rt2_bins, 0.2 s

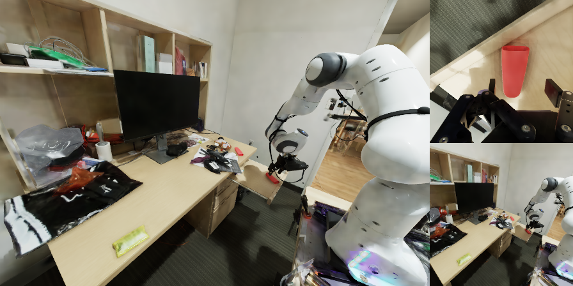R 311 -445 -19, 20 -14 -97, 60 80 1, 72. Camera 233 505 549, 46 -78 -42, -83 -55 11

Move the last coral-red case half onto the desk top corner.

0 130 126 116 128 128 128 46
